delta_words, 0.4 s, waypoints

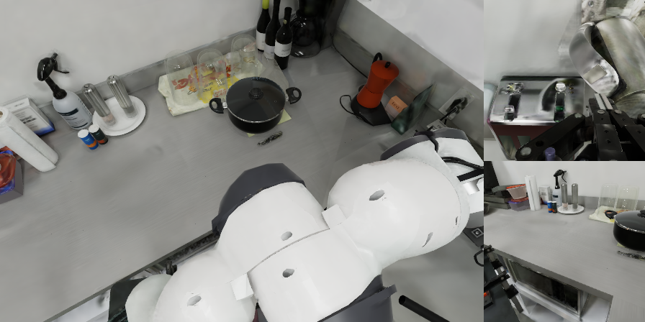R 555 677 262, 31 94 18, -49 0 87, 0. Camera 971, -1 87 50, 100 1 0

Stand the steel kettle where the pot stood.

R left 53 up 60 away 50 cw 1 tipright 1 open 34
